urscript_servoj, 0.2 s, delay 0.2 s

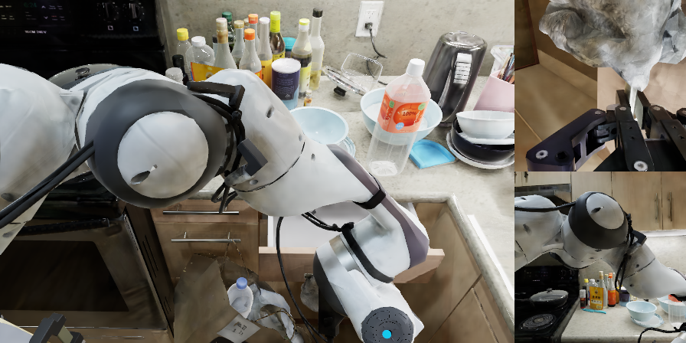R joints -26 56 -22 -100 109 133 -56, 530 -446 -82, 69 6 -72, 68 26 68, 13. Camera 33 -372 655, 68 26 -68, 35 -94 0
servoj([-0.4563, 0.9800, -0.3926, -1.7467, 1.9020, 2.3288, -0.9760])
rq_move(218)

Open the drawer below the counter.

servoj([-0.4463, 0.9381, -0.4868, -1.8484, 1.8109, 2.3825, -0.9757])
rq_move(247)
